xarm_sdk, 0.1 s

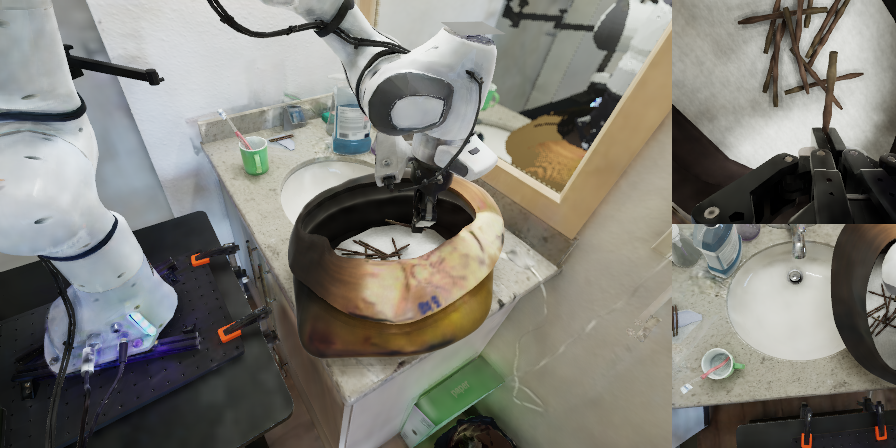R 530 -183 107, 1 0 -100, 61 79 0, 5. Camera 128 -498 565, 40 60 -69, 85 -52 3
arm.set_servo_cartesian([529.9, -183.1, 107.5, 179.7, 0.2, 142.1])
arm.set_gripper_position(49)

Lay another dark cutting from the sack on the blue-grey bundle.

arm.set_servo_cartesian([516.0, -177.9, 132.6, 180.3, 0.1, 153.6])
arm.set_gripper_position(0)
